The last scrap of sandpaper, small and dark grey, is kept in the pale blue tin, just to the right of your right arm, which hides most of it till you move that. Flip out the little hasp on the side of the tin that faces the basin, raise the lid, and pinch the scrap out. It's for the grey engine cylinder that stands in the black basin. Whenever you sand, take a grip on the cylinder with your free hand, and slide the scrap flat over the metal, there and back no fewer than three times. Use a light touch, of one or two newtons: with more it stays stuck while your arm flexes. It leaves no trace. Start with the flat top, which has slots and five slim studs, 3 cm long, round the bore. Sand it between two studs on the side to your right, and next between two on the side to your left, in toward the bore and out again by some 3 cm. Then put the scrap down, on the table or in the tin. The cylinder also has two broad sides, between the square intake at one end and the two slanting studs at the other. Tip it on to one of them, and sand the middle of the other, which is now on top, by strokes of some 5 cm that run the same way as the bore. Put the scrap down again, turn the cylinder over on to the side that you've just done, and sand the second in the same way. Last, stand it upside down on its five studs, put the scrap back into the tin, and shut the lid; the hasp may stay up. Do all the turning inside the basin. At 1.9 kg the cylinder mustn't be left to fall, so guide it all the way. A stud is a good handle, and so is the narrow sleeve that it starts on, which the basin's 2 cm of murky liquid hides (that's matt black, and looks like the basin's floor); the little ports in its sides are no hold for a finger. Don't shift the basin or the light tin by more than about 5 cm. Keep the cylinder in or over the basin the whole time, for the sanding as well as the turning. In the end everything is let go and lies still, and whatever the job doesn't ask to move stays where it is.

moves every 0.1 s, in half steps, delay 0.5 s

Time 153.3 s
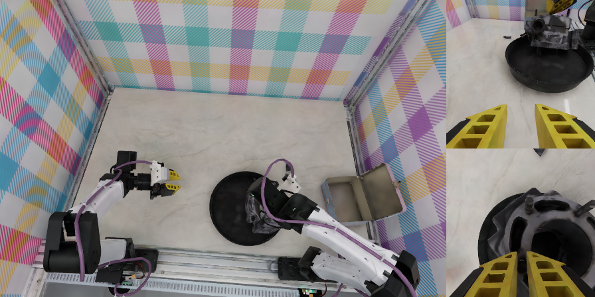C561 R540714322499583556568542440007 L469717334591540513513502401026

R496494503
hold
hold
hold
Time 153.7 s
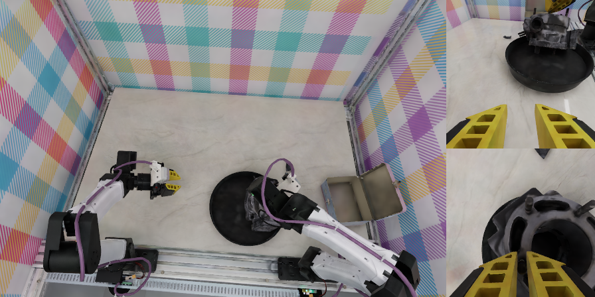C561 R540713323499581558567544440007 L469717334591540513513502401026

hold
hold
R497504496498498498494
R493506493
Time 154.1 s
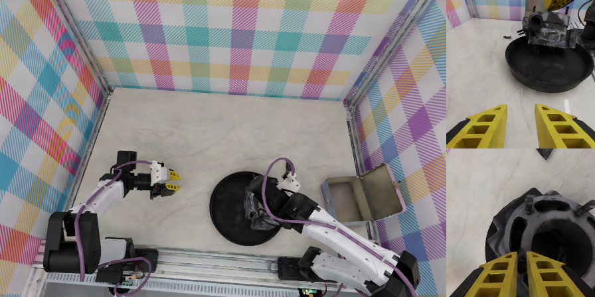C561 R539712324498581559567545441007 L469717334591540513513502401026

R478502490498490498494
R463500489498484498494
R449496490498476500494
R437496490496472501494
R429502489496464499494
R422508489494458499494
R437512490494464501494
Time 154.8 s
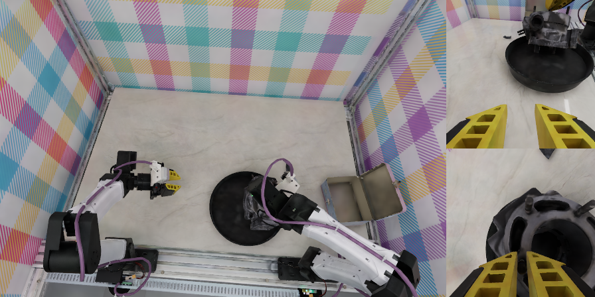C561 R538711323497580560568545443007 L469717334591540513513502401026

R438510488494464503494
R438508488495464505494
R441508489495464505494
R439508489495464505494
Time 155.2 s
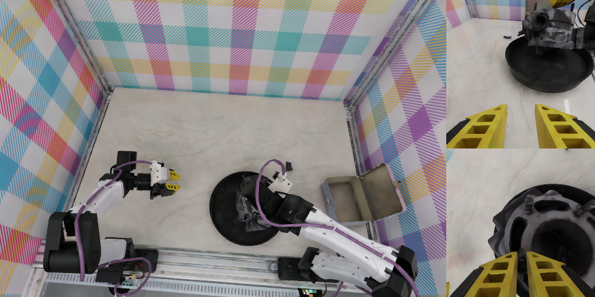C561 R531709322490579560574546452007 L469717334591540513513502401026

R439506489495466507494
R441504489496468509494
R443502489496470511494
R443500491496470511494
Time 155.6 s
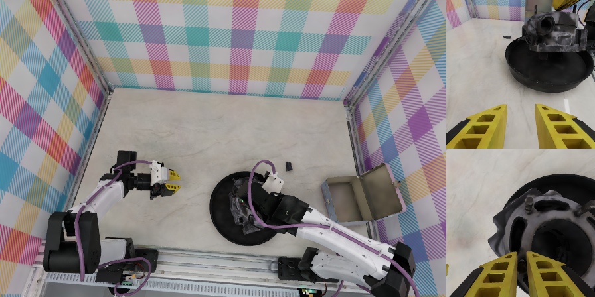C561 R525709320483580558581545462007 L469717334591540513513502401026

R443500491494470511494
R445502490494472511494
R447502492494476511494
R450500493494478513494
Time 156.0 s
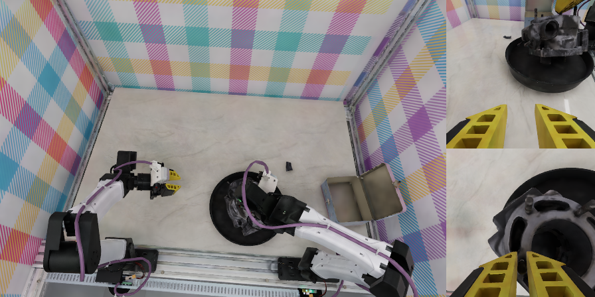C561 R522710319478580555585544470007 L469717334591540513513502401026

R454498495494482513494
R456496494494482513494
R456498494494484513494
R456496494494486513494
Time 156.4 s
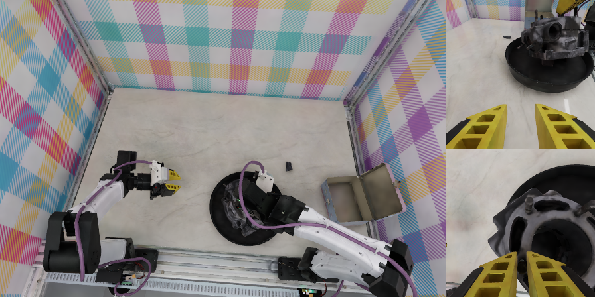C561 R520710319474581553587543476007 L469717334591540513513502401026

R460496495494488513494
R468494494496490513494
R475492495498492513494
R481492498500494510494
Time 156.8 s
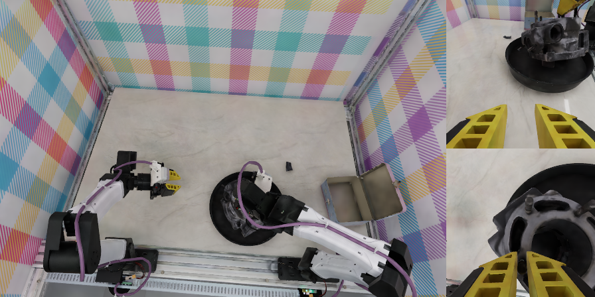C561 R519710319473581553588543479007 L469717334591540513513502401026

R486492501500498508494
R488492502502498508494
R491492504503500506494
R491492506503500506494
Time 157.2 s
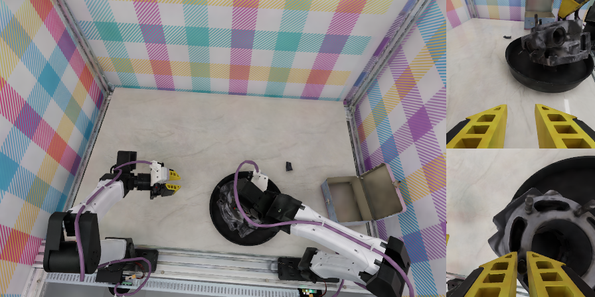C561 R516711318469581550588544481007 L469717334591540513513502401026

R491492506503500506494
R491492506503500506494
R491492506503500506494
R491492506503500506494
